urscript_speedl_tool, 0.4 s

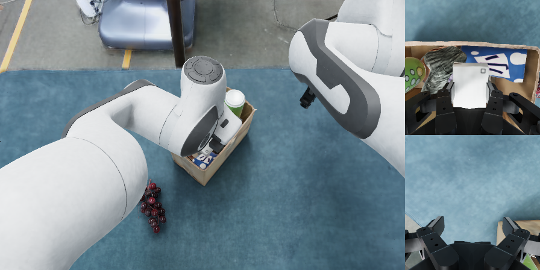R 282 645 389, 0 100 -1, -67 0 -75, 85. L 0 755 305, 0 100 0, -63 0 -78, 42. Camera 885, 0 92 39, 100 0 0

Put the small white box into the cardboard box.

speedl(in_tool([0.000, 0.000, 0.000, 0.00, 0.00, 0.00]), a=5) # right
rq_move(0) # right
speedl(in_tool([0.001, 0.000, -0.001, -0.01, 0.01, 0.00]), a=5) # left
rq_move(65) # left
